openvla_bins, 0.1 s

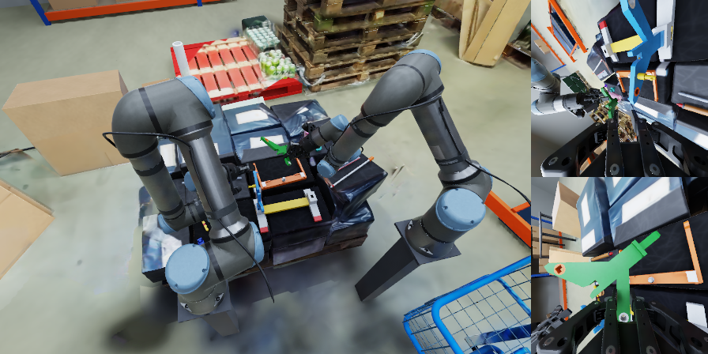R 107 -96 1261, -67 40 62, 74 35 57, 26. L -66 -36 1145, 60 -14 79, -74 27 62, 28. Camera 1146, -1 -61 -79

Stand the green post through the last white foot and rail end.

129 130 124 125 129 136 0 131 124 127 122 125 123 83
